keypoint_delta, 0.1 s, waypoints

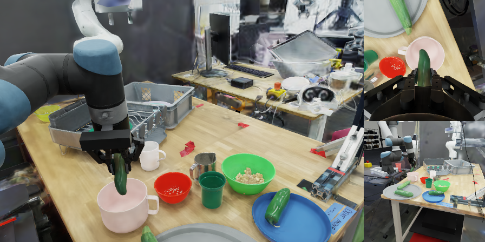R -170 352 504, -6 98 20, -99 -4 -11, 26. Camera 521, -2 42 90, 100 5 0

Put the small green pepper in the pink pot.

R493500501505500506496500504
